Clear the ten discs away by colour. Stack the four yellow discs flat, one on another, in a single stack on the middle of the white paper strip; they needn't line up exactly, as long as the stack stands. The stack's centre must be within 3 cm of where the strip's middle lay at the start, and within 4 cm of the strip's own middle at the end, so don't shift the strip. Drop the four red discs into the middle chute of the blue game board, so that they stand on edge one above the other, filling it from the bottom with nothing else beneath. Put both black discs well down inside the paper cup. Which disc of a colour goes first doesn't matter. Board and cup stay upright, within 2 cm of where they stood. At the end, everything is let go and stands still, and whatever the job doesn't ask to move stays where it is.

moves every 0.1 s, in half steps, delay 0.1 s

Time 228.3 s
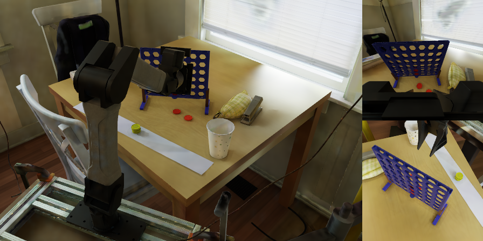C536 R500643497515537592599502484054

R517568478462500506500
R520576477458502506500
R522578481455502507500
R523558486463502502500
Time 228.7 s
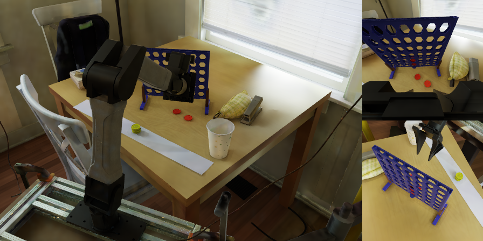C536 R502655496512553584599502484054

R523562491462502504500
R520562491460504503500
R522556500463504502500
R515548503470502502500
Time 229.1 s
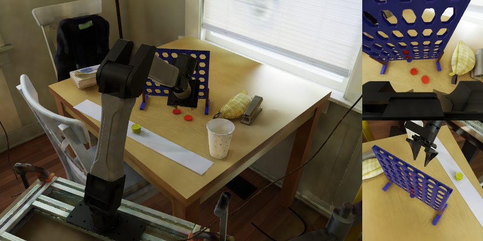C536 R506665497512567573598502482054

R509534504476502504500
R506524509482500502500
R504514512486500500500
R502510508488500500500
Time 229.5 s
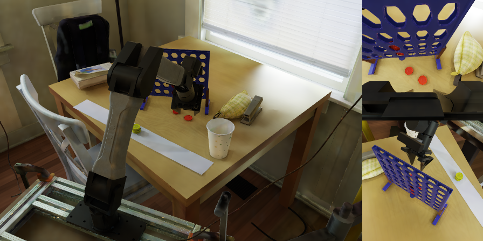C536 R508672499512575566598501481054

R501508506491500499500
R501506506491500499500
R503506507491500499500
R503506509493500500500
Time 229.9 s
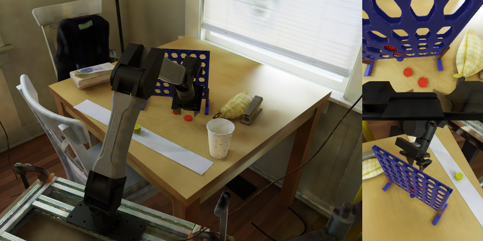C536 R509674501512577563598501481054

R503502507493498500500
R502500501494500501500
R499496497
R498494496
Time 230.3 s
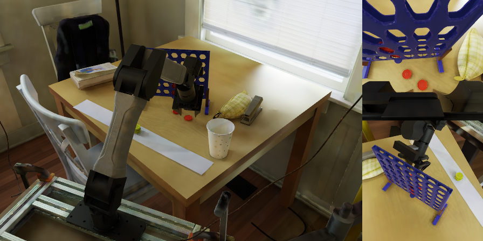C536 R509676503512578562598501481054

R499494497
R499494497
R500494500
R500494500
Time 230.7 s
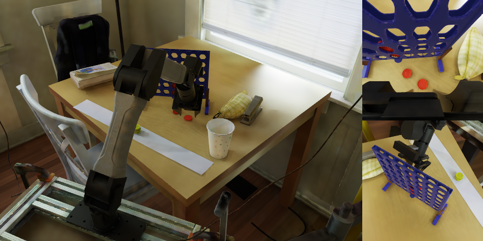C536 R509675502511579561598501481054

hold
hold
hold
hold
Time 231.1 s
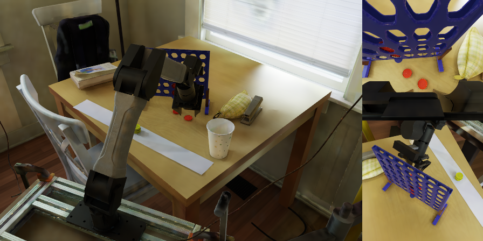C536 R509675502511579560598501481054

R501506513
R502512523
R501518527501498498500
R500520519
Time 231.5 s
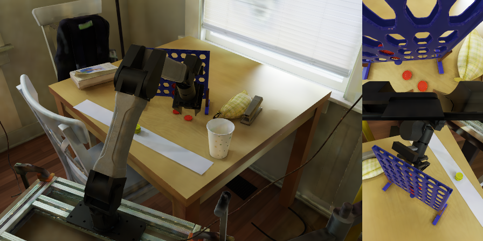C536 R509675504512579561598500481054

R499520509
R503516507
R504514505
R504512505
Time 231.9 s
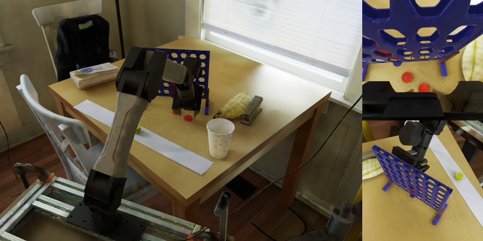C536 R509678505511579560598500482054

R504512505
R504512505
R506516506
R504520505
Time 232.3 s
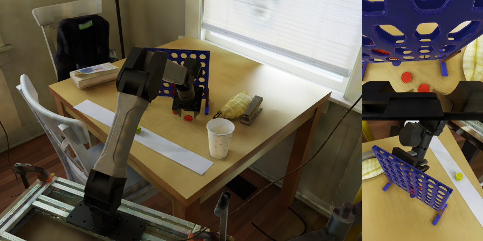C536 R509679506511579560598500482054

R504520505
R503516502
R502512501
R502510501
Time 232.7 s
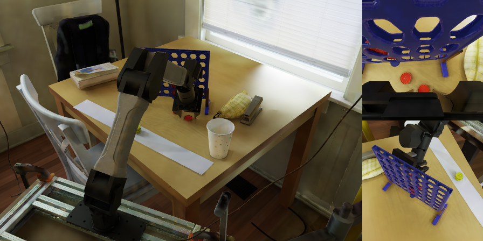C536 R509680506511579560598500482054

R502510501
R502510501
R501512498
R501512496
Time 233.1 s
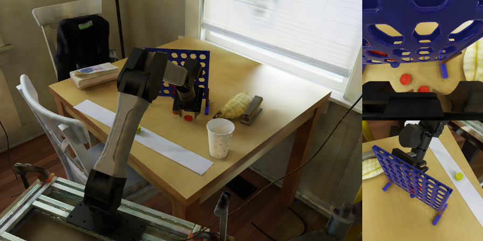C536 R509680507512578561598500482054

R499512494
R501508496
R499504497
R499504497
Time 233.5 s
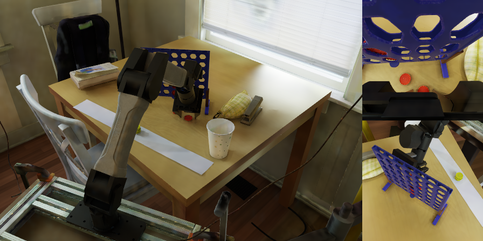C536 R509681507511578561598500482053

R499504497499500502460
R499504497499500502460
R501504496499500502473
R502504497497500501485
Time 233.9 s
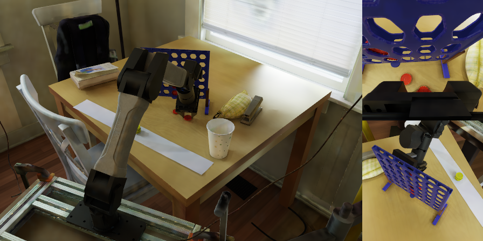C536 R509681507511578561598501482028

R502504497498500499485
R501504496498500499485
R502504497
R502504497
R501504496
R499504497
R499504497
R499504497
R501504496
R502504497
R504458505507500497490
R507412514517500492490
R504378512524500492490
R502346511533500490490
R504352519532498492490
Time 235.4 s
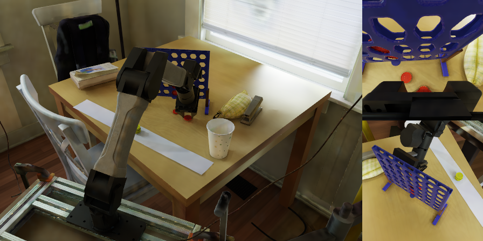C536 R508677505512578562598500482028

R501344524545498489490
R496350521556496491490
R488354511562496493490
R488340518569494493490
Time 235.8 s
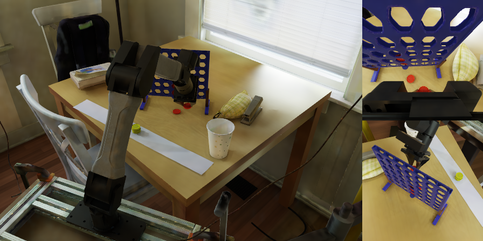C536 R507665505514568572598498483028

R496354531559496493490
R494346534565496492490
R489344531568496492490
R479344517571494494490
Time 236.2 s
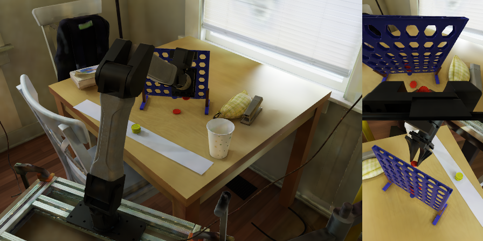C536 R506654505516550585599498483028

R479334517575494491490
R487350520562494493490
R485346519563494491490
R479344517568494492490
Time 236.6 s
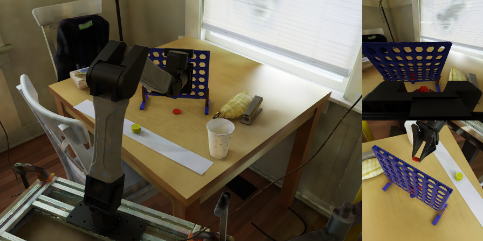C536 R504644506516529594599499484028

R471342512572492492490
R465336510575492491490
R472352510560492492490
R465350513563492491490
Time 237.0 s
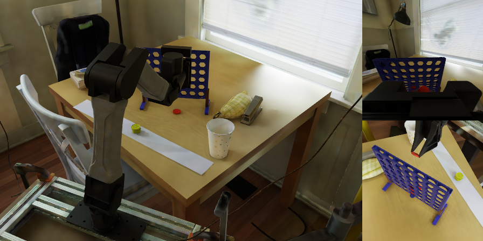C536 R503634507517506598599500483028

R461352513566492490490
R455360521570492491490
R455374528570492491490
R467408547564492494490
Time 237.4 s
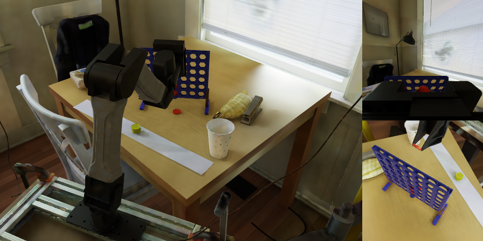C536 R497620511513475596599498486028

R478422555558494495490
R490416541551496495490
R493418529538496496490
R495418523531496496490
